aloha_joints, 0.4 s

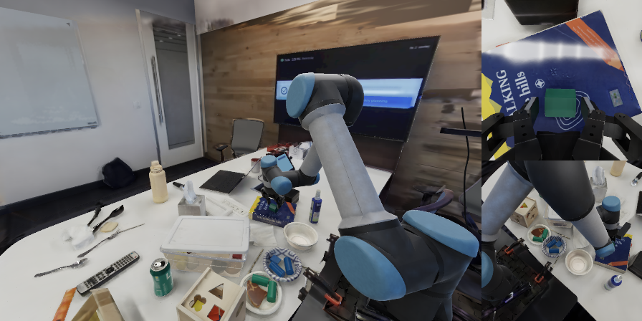R joints -213 -46 110 -165 -104 56, 550 -273 93, 1 -30 -95, -100 0 -1, 53. Camera 100 526 684, 61 -71 -36, -75 -66 1
[-3.722, -0.799, 1.918, -2.874, -1.819, 0.969, 0.63]

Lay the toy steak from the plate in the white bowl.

[-3.721, -0.876, 1.929, -2.810, -1.820, 0.969, 0.63]
